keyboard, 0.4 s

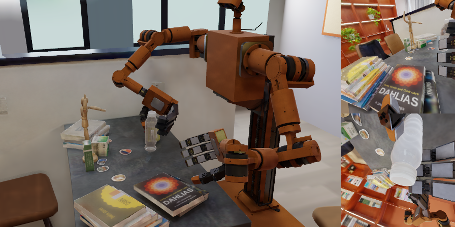R -97 607 1474, -52 41 -75, -73 24 64, 38, tips -130 -50 135, -156 -111 124, -116 -126 125, -89 -148 113. L 77 612 1078, -87 37 -33, -44 -29 85, 121, tips -132 38 143, -217 178 106, -191 208 105, -161 232 94. Camera 761, 0 34 94, 100 0 0

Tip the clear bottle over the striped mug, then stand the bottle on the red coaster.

R> r1 w1 x1
